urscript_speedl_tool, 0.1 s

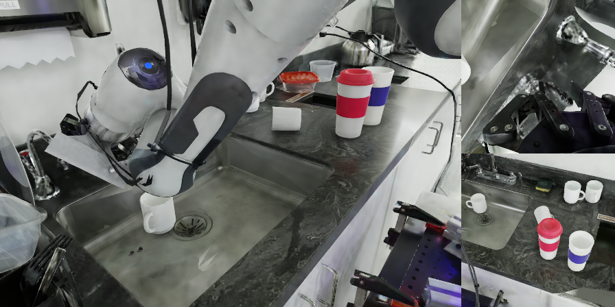R -323 296 600, -60 62 51, -76 -64 -11, 42. Camera 384, -2 46 89, 100 4 0

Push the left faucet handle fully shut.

speedl(in_tool([0.004, 0.022, 0.017, -0.01, 0.07, 0.21]), a=5)
rq_move(129)
